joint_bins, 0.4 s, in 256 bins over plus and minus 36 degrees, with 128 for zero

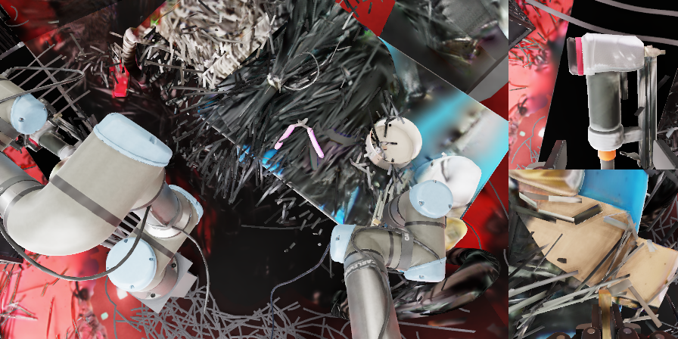R joints -63 -91 -126 -52 91 112, 437 -194 598, 0 1 -100, -100 -8 0, 10. L joints -1 -90 -118 -63 91 2, 138 711 640, 0 0 -100, 100 -5 0, 75. Camera 78 -17 1697, 26 17 -95, 54 -84 0

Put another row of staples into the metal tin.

125 110 151 123 128 141 1 128 128 128 128 128 128 219
